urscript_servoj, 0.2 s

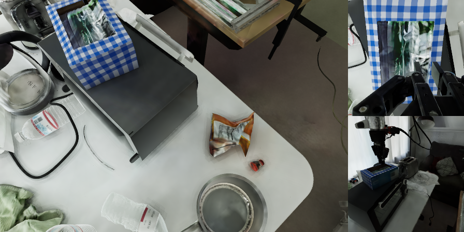R joints 20 10 3 -97 -1 107 -57, 570 232 335, -1 0 -100, -99 16 1, 21. Camera 685 651 610, -26 -36 -89, -79 62 -2
servoj([0.3524, 0.1678, 0.0438, -1.6853, -0.0257, 1.8651, -0.9924])
rq_move(193)

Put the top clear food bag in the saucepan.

servoj([0.3545, 0.1868, 0.0410, -1.7459, -0.0251, 1.9537, -0.9653])
rq_move(191)
